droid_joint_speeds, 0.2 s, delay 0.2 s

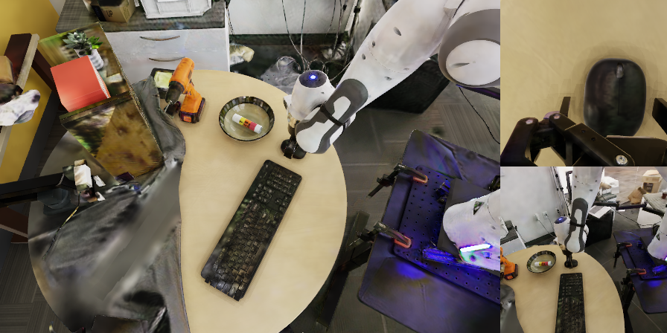R joints -8 47 -2 -120 6 167 -17, 534 -100 13, 0 0 -100, 0 100 0, 87. Camera 431 450 915, 21 -41 -89, -89 -45 0

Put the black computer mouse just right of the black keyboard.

[0.05, -0.40, -0.06, -0.16, -0.05, -0.25, 0.04, 0.00]
